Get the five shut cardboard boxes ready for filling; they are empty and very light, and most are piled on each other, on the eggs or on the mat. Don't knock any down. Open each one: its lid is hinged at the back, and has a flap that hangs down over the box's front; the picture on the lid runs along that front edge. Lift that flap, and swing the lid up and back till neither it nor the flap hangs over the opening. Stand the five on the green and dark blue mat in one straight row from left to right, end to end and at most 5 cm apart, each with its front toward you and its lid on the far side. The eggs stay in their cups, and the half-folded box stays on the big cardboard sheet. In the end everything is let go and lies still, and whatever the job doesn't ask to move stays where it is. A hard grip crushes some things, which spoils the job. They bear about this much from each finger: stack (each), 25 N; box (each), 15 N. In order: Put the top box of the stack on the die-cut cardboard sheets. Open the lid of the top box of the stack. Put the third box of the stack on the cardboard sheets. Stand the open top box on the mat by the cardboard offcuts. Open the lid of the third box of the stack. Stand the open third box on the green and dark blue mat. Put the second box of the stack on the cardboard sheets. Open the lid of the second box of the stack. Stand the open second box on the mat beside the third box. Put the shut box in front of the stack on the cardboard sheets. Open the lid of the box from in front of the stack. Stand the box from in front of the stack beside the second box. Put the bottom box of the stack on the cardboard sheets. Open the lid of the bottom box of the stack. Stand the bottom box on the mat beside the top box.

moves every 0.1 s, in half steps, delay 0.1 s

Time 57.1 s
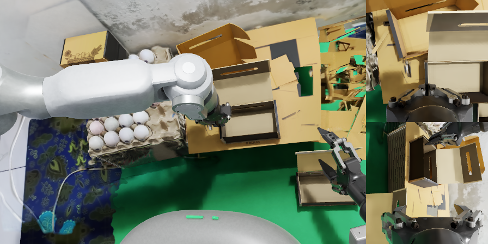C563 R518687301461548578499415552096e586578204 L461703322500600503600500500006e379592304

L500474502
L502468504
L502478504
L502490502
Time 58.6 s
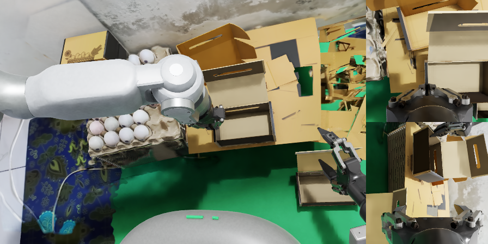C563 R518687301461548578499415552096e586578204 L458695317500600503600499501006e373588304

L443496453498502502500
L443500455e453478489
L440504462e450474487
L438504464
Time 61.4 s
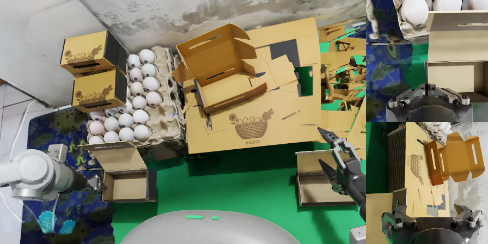C563 R518687301461548578499415552096e586578204 L367714286501600502600499499006e313570257

L430530485496500502500
L430532485
L431532489
L430534485
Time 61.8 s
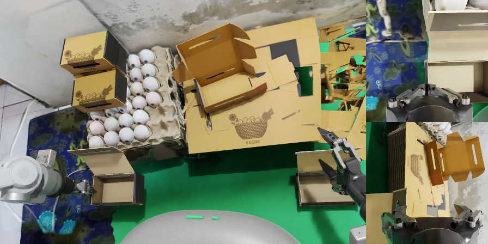C563 R518687301461548578499415552096e586578204 L354719284500600501600500499006e311570252

L430534487
L430536487e503498510
L431538489e508498521
L431540493
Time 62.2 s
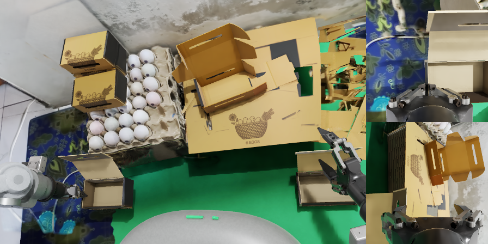C563 R518687301461548578499415552096e586578204 L342726283501600500600499499006e311571252

L455524496
L463524494
L468530497
L459532496e518508538
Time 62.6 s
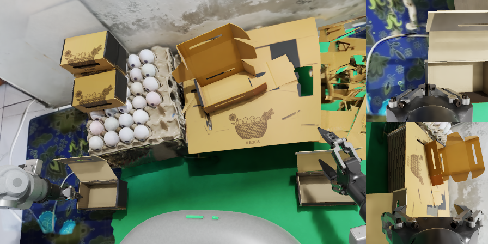C563 R518687301461548578499415552096e586578204 L334732283500600500600500499006e312572256

L473518495e515502533
L485516495
L496522496
L497524494
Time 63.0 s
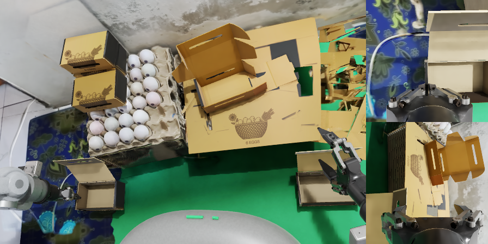C563 R518687301461548578499415552096e586578204 L330736283500600500600500499006e315573262

L496518496
L498514498e519506532
L498514498e522504536
L494512497
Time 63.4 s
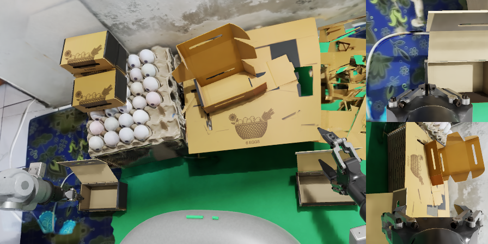C563 R518687301461548578499415552096e586578204 L331740283500600501600500500006e318575266

L491512495
L495512492
L498508496e514504519
Le512500517
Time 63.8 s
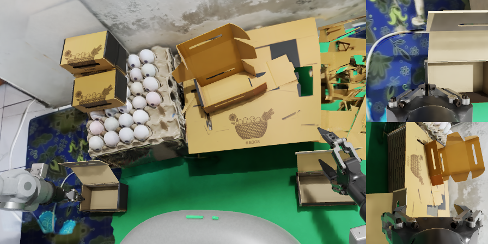C563 R518687301461548578499415552096e586578204 L330742282500600500600500500006e320577269

L496500498
L496500496
L498502496
hold
hold
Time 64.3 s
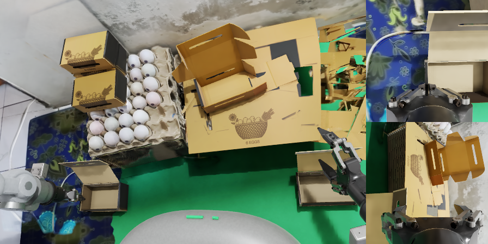C563 R518687301461548578499415552096e586578204 L330742282500600500600500499006e321577271

hold
hold
L500500500498500498514
L500500500498500498512
L498464500500500500508
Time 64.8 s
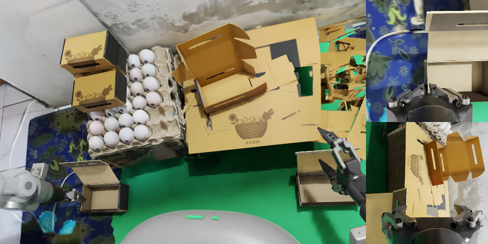C563 R518687301461548578499415552096e586578204 L330742282500600500600500499013e321575270

L500428498
L510404503500512502540e464422443
L517392506499524506540e467422433
L532390521500526504540
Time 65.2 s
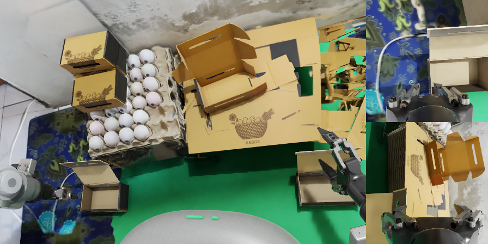C563 R518687301461548578499415552096e586578204 L328727283496600500600504493038e316565263

L539396528500526504540
L544402542501526506537
L547406552503528506523
L548422554503526506509e547424552
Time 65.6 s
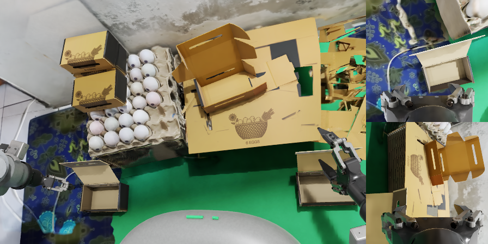C563 R518687301461548578499415552096e586578204 L335706291491600502596509474091e315550257

L546436554501524506500e558430563
L541450550500522504500
L539456550502520504500
L537462549502518504500e557456547
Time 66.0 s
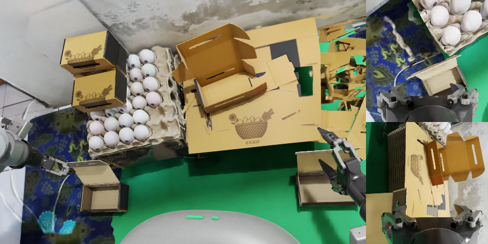C563 R518687301461548578499415552096e586578204 L343693302488599505590513459096e325538266

L537462553502518504500e568452554
L533466551501518506500
L533470551502516504500
L533472553502516504500
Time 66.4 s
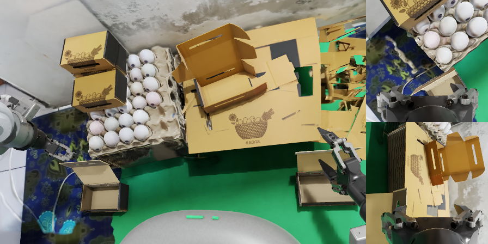C563 R518687301461548578499415552096e586578204 L350686312485599508584517448096e336530275

L531472553502516504500e568466537
L534470559502518504500e578462540
L528470556503518506500
L530474555502516504500
